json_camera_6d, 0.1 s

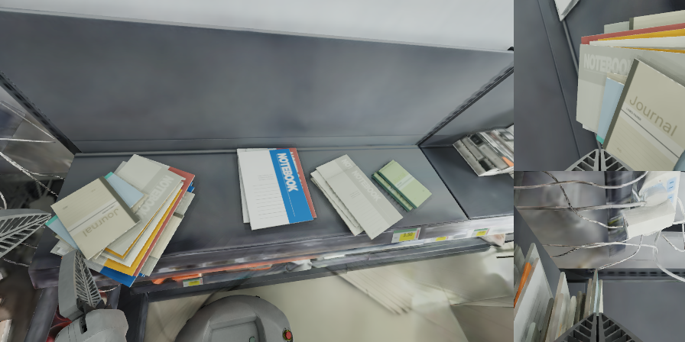R -332 158 362, -59 -69 41, 10 -57 -82, 0. L -320 67 291, 11 -26 96, -30 91 28, 0. Base. Camera 531, 13 -53 -84
{"right": {"position": [-0.332, 0.158, 0.362], "rotation": [-0.801, 0.441, -0.404, 0.098, -0.570, -0.816], "gripper": 0.000}, "left": {"position": [-0.320, 0.067, 0.291], "rotation": [0.947, 0.321, -0.017, -0.303, 0.911, 0.281], "gripper": 0.000}, "base": [0.000, 0.000, 0.000]}

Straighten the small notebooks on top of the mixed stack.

{"right": {"position": [-0.329, 0.153, 0.359], "rotation": [-0.803, 0.440, -0.402, 0.114, -0.549, -0.828], "gripper": 0.000}, "left": {"position": [-0.320, 0.067, 0.290], "rotation": [0.947, 0.320, -0.015, -0.303, 0.910, 0.282], "gripper": 0.000}, "base": [0.000, 0.000, 0.000]}
